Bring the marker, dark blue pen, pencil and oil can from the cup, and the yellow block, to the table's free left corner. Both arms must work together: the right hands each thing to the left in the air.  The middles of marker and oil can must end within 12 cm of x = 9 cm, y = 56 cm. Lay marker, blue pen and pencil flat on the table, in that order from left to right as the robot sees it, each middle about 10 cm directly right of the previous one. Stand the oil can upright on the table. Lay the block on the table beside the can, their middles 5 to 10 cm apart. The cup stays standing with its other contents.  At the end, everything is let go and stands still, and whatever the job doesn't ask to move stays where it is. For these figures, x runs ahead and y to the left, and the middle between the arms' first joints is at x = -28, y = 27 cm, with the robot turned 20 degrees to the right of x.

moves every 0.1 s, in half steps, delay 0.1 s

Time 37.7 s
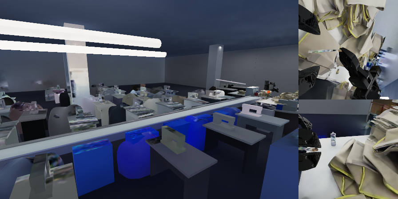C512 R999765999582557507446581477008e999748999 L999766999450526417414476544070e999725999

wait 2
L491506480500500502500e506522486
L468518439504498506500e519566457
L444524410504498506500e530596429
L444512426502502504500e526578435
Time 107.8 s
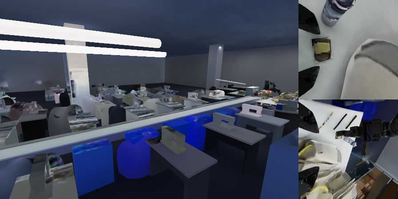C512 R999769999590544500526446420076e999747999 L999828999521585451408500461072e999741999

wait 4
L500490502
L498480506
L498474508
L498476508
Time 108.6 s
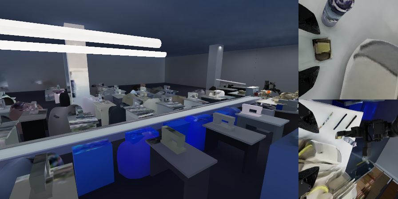C512 R999769999590544500526446420076e999747999 L999825999521585451408500461072e999741999

L496476510
L494478512498500500500
L494480516496500498500
L494480518
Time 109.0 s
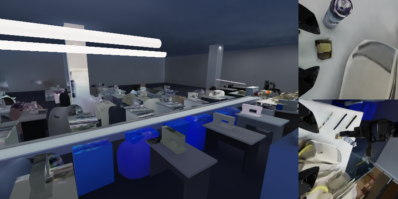C512 R999769999590544500526446420076e999747999 L999820999521584450408500461072e999738999

L492480518496500500500
L494480516
L493482520496498498500
L494480518
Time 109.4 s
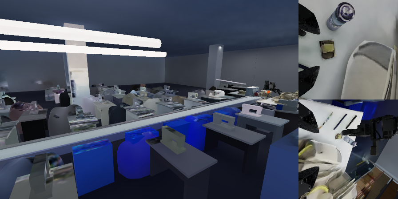C512 R999769999590544500526446420076e999747999 L999816999522583448408500461072e999735999

L489482520498500498500
L494480518496500498500
L496490512
L498498506
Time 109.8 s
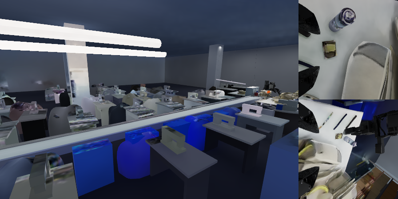C512 R999769999590544500526446420076e999747999 L999813999523581446408500461072e999731999

hold
hold
hold
hold
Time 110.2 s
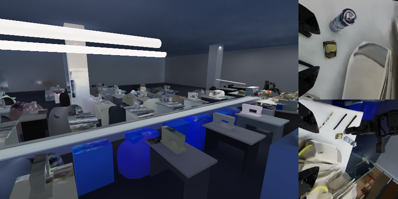C512 R999769999590544500526446420076e999747999 L999812999523581446408500461072e999731999

hold
hold
hold
hold
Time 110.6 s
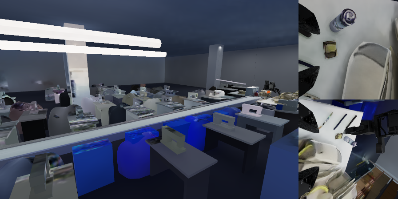C512 R999769999590544500526446420076e999747999 L999812999523581446408500461072e999731999

hold
hold
hold
hold
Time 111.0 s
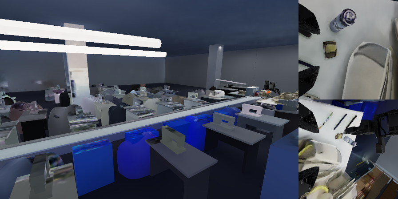C512 R999769999590544500526446420076e999747999 L999812999523581446408500461072e999731999

done
